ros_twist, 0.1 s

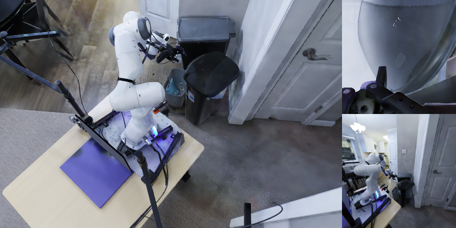R 592 183 -58, 42 -70 -58, -30 50 -81, 88. Camera -347 -490 1360, 34 28 -90, 64 -77 0

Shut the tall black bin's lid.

finished: true
